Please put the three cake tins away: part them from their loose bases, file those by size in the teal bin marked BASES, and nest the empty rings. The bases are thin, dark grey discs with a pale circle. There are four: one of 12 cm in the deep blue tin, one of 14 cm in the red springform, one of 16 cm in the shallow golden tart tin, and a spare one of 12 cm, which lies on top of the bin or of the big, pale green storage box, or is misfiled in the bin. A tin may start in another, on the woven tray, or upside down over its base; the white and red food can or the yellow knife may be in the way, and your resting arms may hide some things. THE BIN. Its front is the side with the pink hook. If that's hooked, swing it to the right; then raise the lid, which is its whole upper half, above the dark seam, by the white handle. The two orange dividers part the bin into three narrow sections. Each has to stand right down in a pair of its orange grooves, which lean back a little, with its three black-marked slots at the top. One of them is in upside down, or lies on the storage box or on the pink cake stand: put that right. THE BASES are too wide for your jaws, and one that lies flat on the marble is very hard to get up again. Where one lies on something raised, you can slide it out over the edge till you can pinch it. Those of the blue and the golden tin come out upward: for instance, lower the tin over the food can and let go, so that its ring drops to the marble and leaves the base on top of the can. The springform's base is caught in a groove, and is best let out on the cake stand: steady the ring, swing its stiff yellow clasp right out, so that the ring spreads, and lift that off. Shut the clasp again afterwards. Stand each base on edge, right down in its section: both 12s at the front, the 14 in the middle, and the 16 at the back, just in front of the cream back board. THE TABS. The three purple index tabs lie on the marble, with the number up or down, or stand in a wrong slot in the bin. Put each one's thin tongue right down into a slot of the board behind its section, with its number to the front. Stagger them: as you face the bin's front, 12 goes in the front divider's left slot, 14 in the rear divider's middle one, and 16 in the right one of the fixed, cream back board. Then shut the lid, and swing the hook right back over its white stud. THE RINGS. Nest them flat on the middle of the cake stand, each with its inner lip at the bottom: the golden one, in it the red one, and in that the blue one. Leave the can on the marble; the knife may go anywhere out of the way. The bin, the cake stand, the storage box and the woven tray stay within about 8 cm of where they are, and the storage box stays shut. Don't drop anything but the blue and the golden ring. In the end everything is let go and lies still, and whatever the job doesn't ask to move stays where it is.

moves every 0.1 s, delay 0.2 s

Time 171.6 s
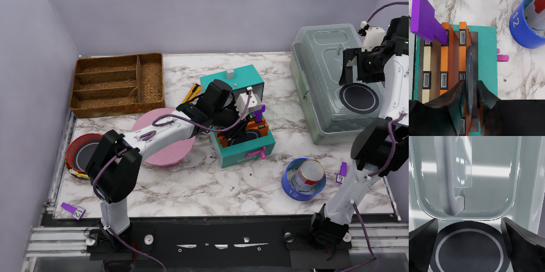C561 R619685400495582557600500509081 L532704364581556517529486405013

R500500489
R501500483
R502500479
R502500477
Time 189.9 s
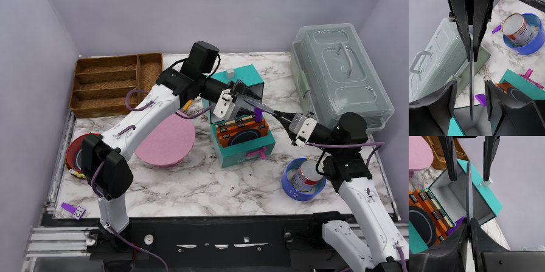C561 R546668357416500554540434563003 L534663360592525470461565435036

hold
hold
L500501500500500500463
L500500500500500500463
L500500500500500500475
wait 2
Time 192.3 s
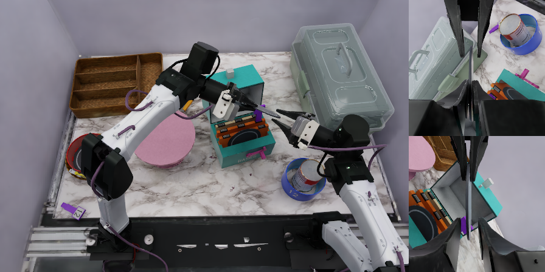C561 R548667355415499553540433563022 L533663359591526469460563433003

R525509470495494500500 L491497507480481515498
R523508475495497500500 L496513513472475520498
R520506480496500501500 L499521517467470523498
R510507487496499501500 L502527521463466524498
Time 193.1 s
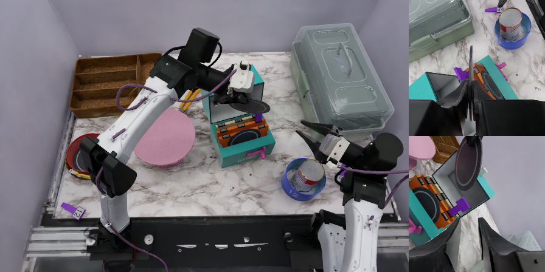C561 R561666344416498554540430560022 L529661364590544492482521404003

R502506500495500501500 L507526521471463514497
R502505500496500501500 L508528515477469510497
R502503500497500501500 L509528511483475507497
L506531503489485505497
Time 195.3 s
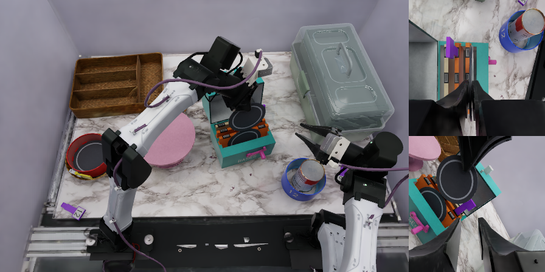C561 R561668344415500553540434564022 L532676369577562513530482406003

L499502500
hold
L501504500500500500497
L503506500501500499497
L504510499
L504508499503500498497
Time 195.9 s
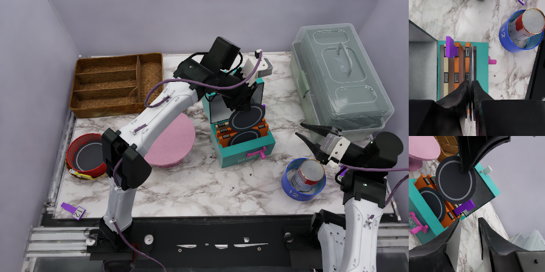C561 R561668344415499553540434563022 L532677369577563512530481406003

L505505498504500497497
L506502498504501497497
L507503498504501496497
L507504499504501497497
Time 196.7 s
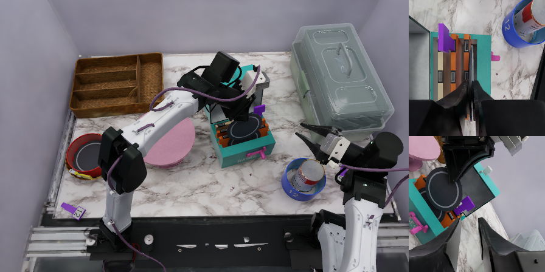C561 R561668344415499553540434563022 L532688367576564511530480407003

L507505500504500497497
L507505501504500497497
L508508501506500497497
L508512500508500497497
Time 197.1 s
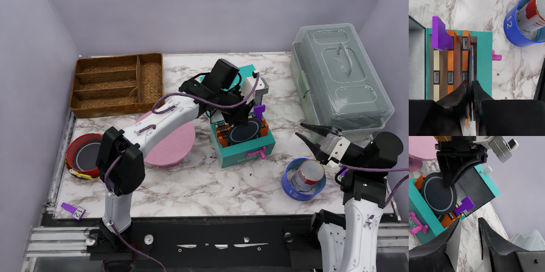C561 R561668344415499553540434563022 L532693366576564511530481407003

L509516495509500498497
L510517493511500499497
L509514494509500499497
L507513495506501499497
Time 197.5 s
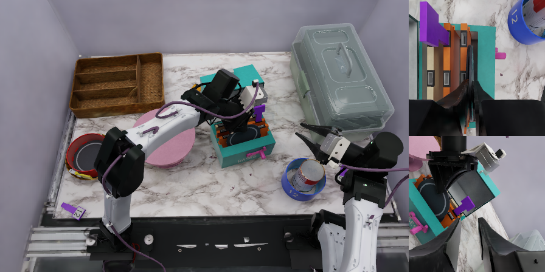C561 R561668344415499553540434563022 L532701364575565513531483406003

L505504500505500498497
L504498502504500497497
L504495502504500498497
L504495501503500498497
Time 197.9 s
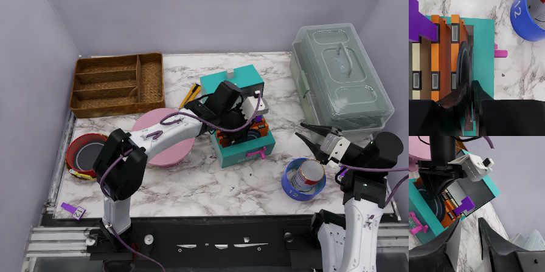C561 R561668344415499553540434563022 L533707362575565515531487406003

L504495501
L504495500
L504495500
L503495500
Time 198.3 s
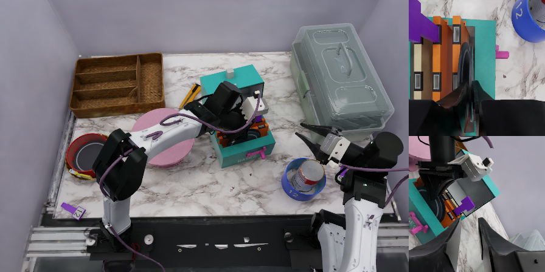C561 R561668344415499553540434563022 L533707363575564516531488406003

L501497500
hold
hold
hold
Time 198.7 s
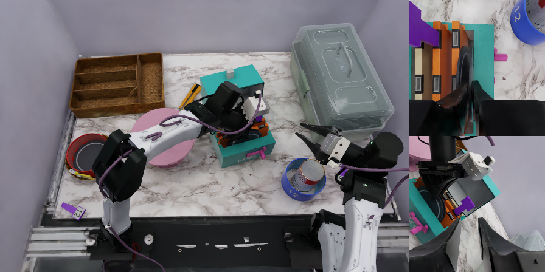C561 R561668344415499553540434563022 L534706362576563517530489405003

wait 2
L499501500499500501514
L500501500499500501510
L500501500499500500509
hold
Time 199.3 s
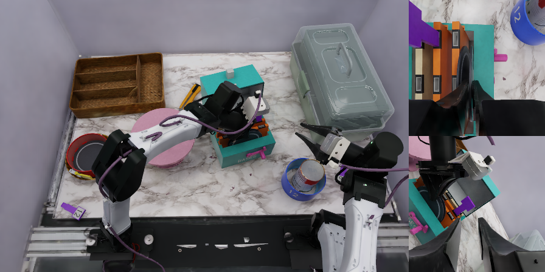C561 R561668344415499553540434563022 L534705362576563517530489405008

hold
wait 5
R488502499495497500500 L495488500500501501500
R476504497490494500500 L491476500
R457512489478486497500 L487466501
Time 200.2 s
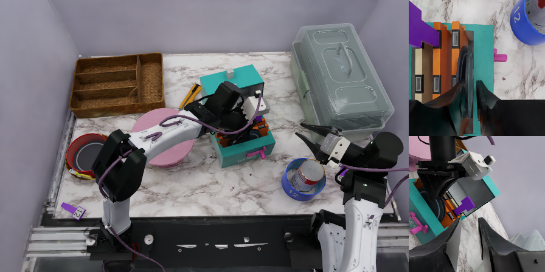C561 R561668344415499553540434563022 L534706362576563517530489405013

R448522484467482493500 L485458501
R448528479461481484500 L482460502
R453533474459481477500 L481467502501503499500
R458532473464480469500 L479479504501504500500
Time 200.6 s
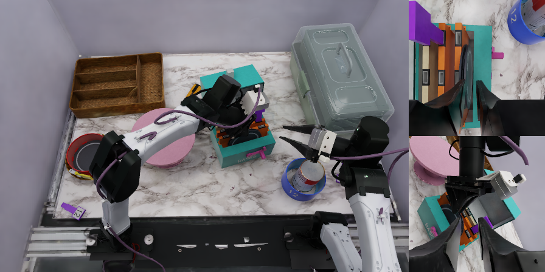C561 R547666340407508535525444579022 L532698363575563517531488406013

R462529472469478466500 L478489506500504501500
R464526478475477464500 L476495509501503502500
R466523482479476465500 L476495511502502502500
R468520487485478469500 L472495512504501503500
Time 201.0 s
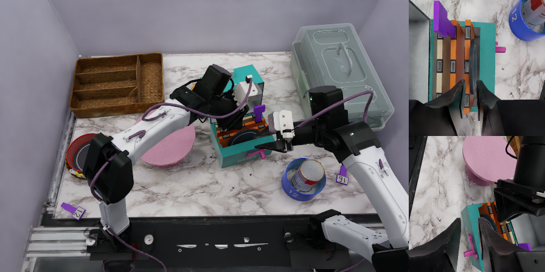C561 R529670335408539503491472596022 L526693365575564517532487406013

R469516490488479474500 L467495512505501504500
R475514493492484481500 L456496505507502506500
R479511495494487487500 L446499498507503509500
R491508494496492492500 L434505483506505514500
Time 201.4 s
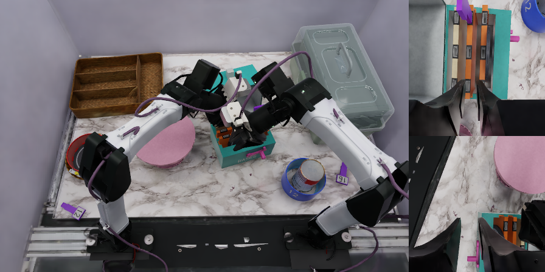C561 R515674335424561476464492593022 L517693370573566520534490407013

R499504492497496495500 L426510473506508517500
R503502491498498497500 L420514463506511521500
R503501492498498498500 L417515458505513523500
R501500493 L417515457504514525500
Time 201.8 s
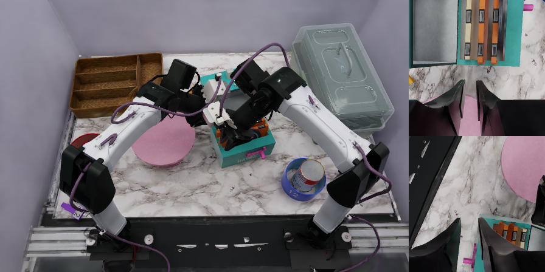C561 R511676336432566469457498590022 L499691367567570523533500406013

R501500493 L417515458503515525500
R500499494 L417519464500514525505
R500500496 L418522470498513524505
R499499498 L420522483497511523505
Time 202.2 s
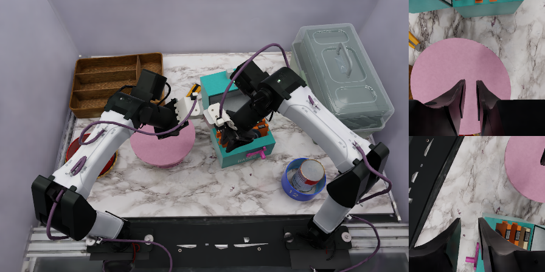C561 R511676335433567467456500590022 L476690357556579524524513404013

L422522492497509522500
L423525504494509520500
L424529511492510518500
L425535519488511516500
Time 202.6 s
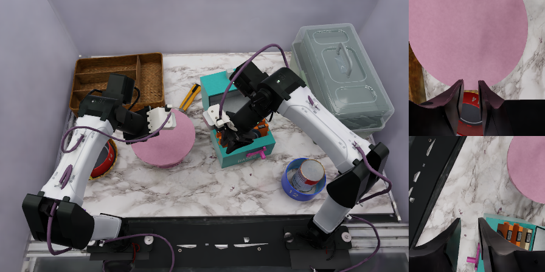C561 R511676334433567467455500589022 L452693355541588525519519404018

L426534525487513513500
L428532528487513510500
L429531528487513507500
L434533524488512505500
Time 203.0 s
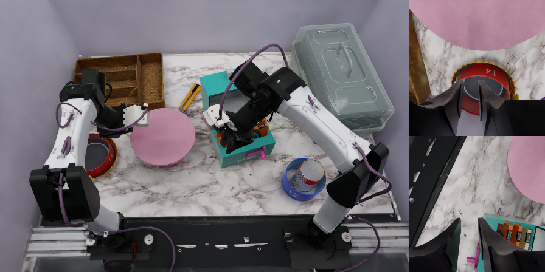C561 R511676334433567467455500589022 L428702364529594518514514402018

L439534521488511503500
L454535513489509501500
L467536507490507499500
L484534496490506498500
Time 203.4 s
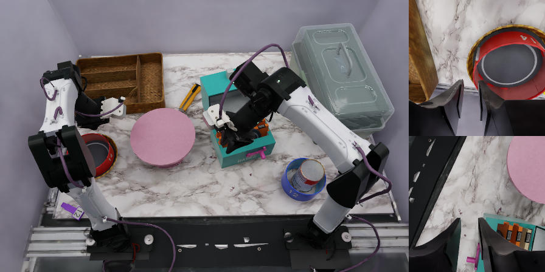C561 R511676334433567467455500589022 L406710376524597510509508401018

L494531490491505498500
L499521491493504499500
L500516491494504499500
L501515489493503499500
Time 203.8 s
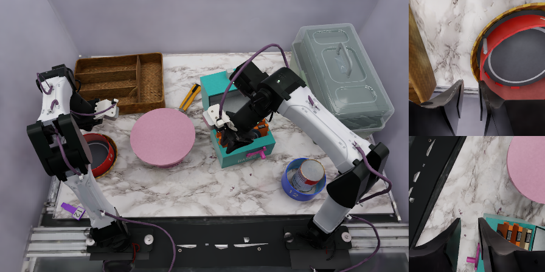C561 R511676334433567467455500589022 L400718379525597505506504400018

L501515488493503498500
L501515487493503498500
L502515487493503498500
L501514488493502498500
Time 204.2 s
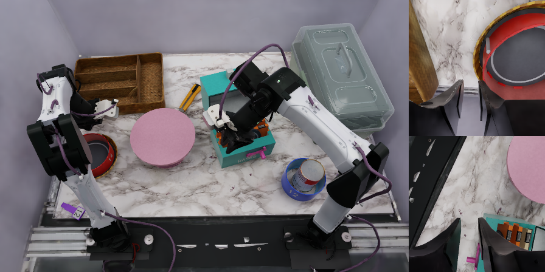C561 R511676334433567467455500589022 L400718379524597506506505400018

L501510490494501499500
L500504493496500499500
L501500494
L501498496
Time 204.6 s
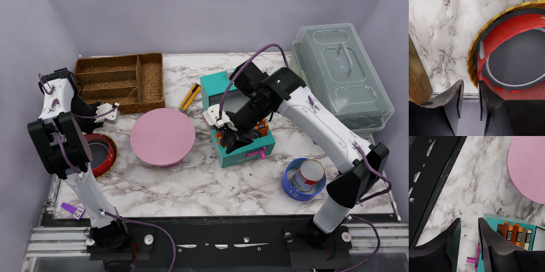C561 R511676334433566466455500589022 L400722377525597501503500400018

L501499498
hold
hold
hold
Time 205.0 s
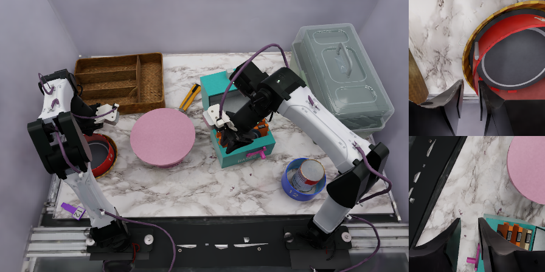C561 R511676334433566466455500589022 L400722376526597499503498400018

hold
L499504501
L498509502502500500500
L498514501
L498517503
L498515505503500501500
L498514507503500501500
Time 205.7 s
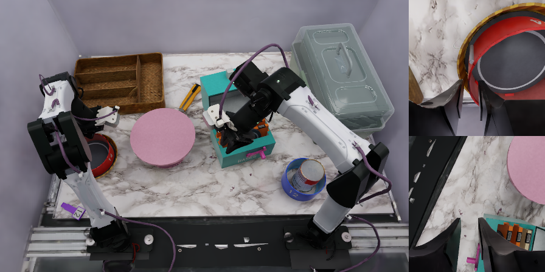C561 R511676334433566466455500589022 L400725374527596497504496400018

L498510507503500501500
L498507507503500501500
L498505507
L498504506
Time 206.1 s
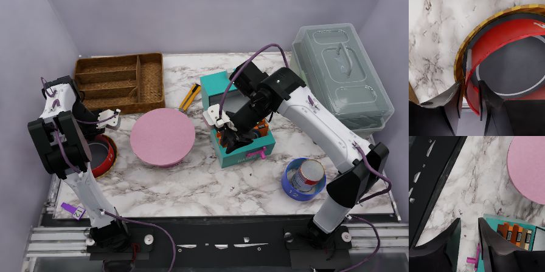C561 R511676334433566466455500589022 L400728374527596497504496400018

L498503506
L499503505
L499503505
L499502503
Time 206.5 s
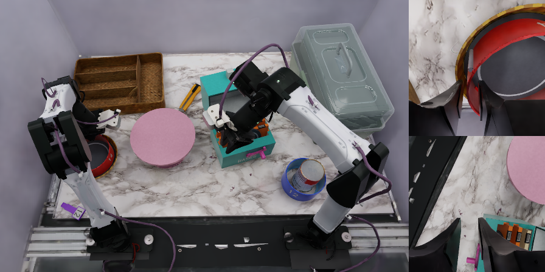C561 R511676334433566466455500589022 L400728374526596499504497400018

L500501502
hold
hold
hold
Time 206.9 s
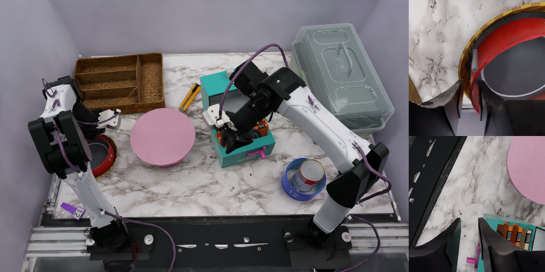C561 R511676334433566466455500589022 L400729375526597500504499400018

hold
L501500500500500499481
L501500500500500499481
L500500500500500499488
hold
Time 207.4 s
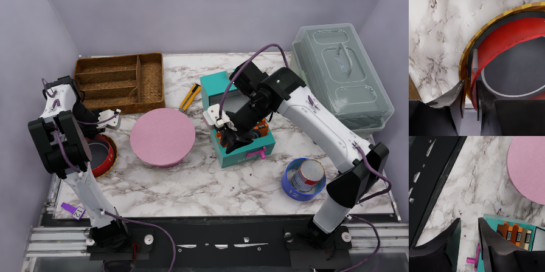C561 R511676334433566466455500589022 L400729375526597500504499400007

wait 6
L501486499
R501500501 L501472498
R501500501 L502460498499500500497
R500500500 L502450497
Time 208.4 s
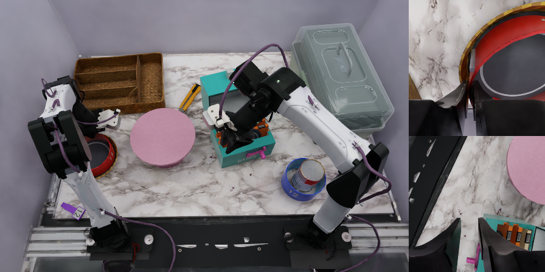C561 R511676334433566466455500589022 L400728375526596500504499400003

L505450492499499500497
L507451486
L517450474497494500497
L524444464497490502497
